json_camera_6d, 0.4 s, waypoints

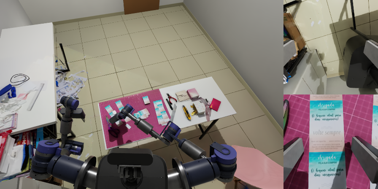R -233 199 1496, -30 15 94, 80 -50 34, 61. L -516 211 1367, -2 56 83, 100 1 1, 90. Camera 1381, 0 -55 -83
{"right": {"position": [-0.233, 0.199, 1.496], "rotation": [-0.521, -0.853, -0.034, 0.798, -0.501, 0.336], "gripper": 0.061}, "left": {"position": [-0.516, 0.211, 1.367], "rotation": [0.006, -0.827, 0.562, 1.000, 0.014, 0.010], "gripper": 0.090}}

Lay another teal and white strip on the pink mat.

{"right": {"position": [-0.222, 0.178, 1.456], "rotation": [-0.517, -0.855, -0.028, 0.801, -0.496, 0.336], "gripper": 0.060}, "left": {"position": [-0.514, 0.213, 1.367], "rotation": [0.007, -0.827, 0.563, 1.000, 0.015, 0.010], "gripper": 0.090}}
